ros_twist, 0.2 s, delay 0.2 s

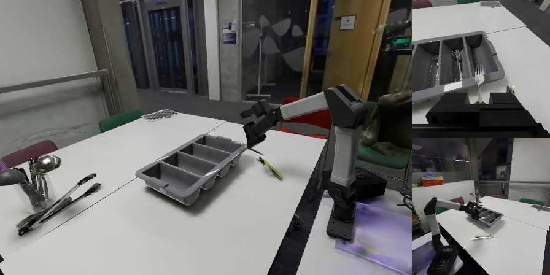R 418 -131 157, 70 -20 -69, -28 -96 0, 9. Camera 14 753 646, 55 -73 -41, -81 -58 -5

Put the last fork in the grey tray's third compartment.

twist: {linear: {x: 0.109, y: 0.028, z: -0.007}, angular: {x: 0.00, y: 0.00, z: 0.16}}
gripper: {position: 0.000}
